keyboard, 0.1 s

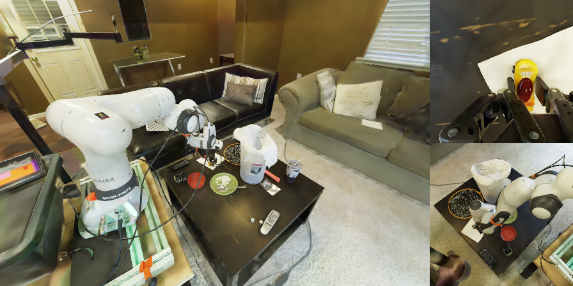R -45 892 969, 3 100 1, -49 0 87, 28. Camera 907, -2 59 81, 100 3 0

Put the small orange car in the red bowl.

> a1 r11 s3 x28
